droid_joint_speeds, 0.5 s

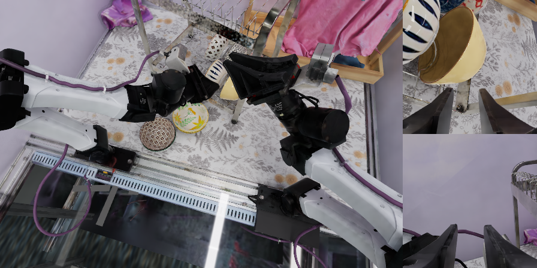R joints 41 53 22 69 -21 26, 169 -47 386, 30 76 58, 95 -28 -13, 24. L joints -59 76 32 24 -32 -57, 259 11 171, 88 -41 -26, -13 -71 69, 23. Camera -135 -64 705, 39 11 -91, 26 -96 0

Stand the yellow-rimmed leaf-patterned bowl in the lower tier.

[0.00, 0.00, 0.00, 0.00, 0.00, 0.00, 0.74, -0.38, 0.06, 0.35, -0.90, -0.39, 0.01, 0.74]
